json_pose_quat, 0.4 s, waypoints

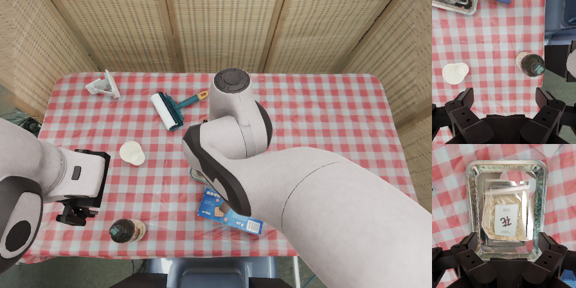R 527 -39 134, -1 0 -100, -24 -97 0, 85. L 332 249 302, -1 -1 -100, -100 1 1, 85. Camera 260 -15 837, 34 0 -94, 4 -100 1
{"right": {"position": [0.527, -0.039, 0.134], "rotation": [0.001, -0.993, 0.120, 0.003], "gripper": 0.085}, "left": {"position": [0.332, 0.249, 0.302], "rotation": [0.008, 0.705, -0.709, 0.002], "gripper": 0.085}}

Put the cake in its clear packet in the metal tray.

{"done": true}
